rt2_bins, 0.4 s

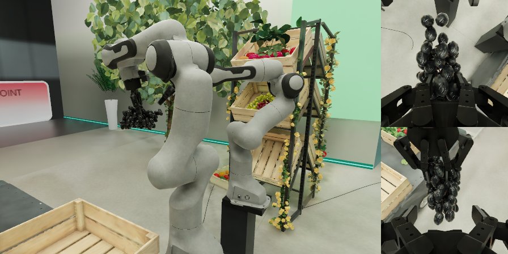R 348 -42 511, 54 38 -75, 57 -82 -1, 85. L 420 29 470, -17 -13 -98, -58 82 -1, 33. Camera -402 831 625, 54 -82 -20, -84 -55 0

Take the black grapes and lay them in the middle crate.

0 128 128 128 128 128 128 0 128 128 128 128 129 127 255
